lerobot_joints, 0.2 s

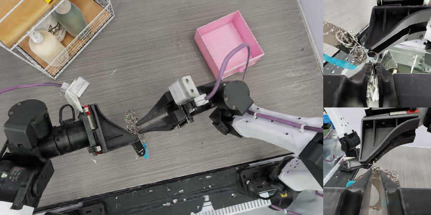R joints 36 97 37 81 -64 21, 206 36 232, -20 97 16, 98 20 -2, 15. L joints -21 64 46 -20 54 -52, 189 67 239, 13 -92 -37, -4 -38 93, 7. Camera 141 5 764, 18 -4 -98, -22 -98 0
{"right_j1.pos": 35.5, "right_j2.pos": 97.0, "right_j3.pos": 37.1, "right_j4.pos": 81.5, "right_j5.pos": -64.3, "right_j6.pos": 20.7, "right_grip.pos": 18, "left_j1.pos": -21.4, "left_j2.pos": 64.5, "left_j3.pos": 46.0, "left_j4.pos": -19.7, "left_j5.pos": 53.7, "left_j6.pos": -52.2, "left_grip.pos": 8}

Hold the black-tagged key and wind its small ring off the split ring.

{"right_j1.pos": 35.6, "right_j2.pos": 97.2, "right_j3.pos": 37.0, "right_j4.pos": 81.9, "right_j5.pos": -64.3, "right_j6.pos": 20.8, "right_grip.pos": 18, "left_j1.pos": -21.4, "left_j2.pos": 64.5, "left_j3.pos": 45.9, "left_j4.pos": -19.7, "left_j5.pos": 53.7, "left_j6.pos": -52.2, "left_grip.pos": 0}
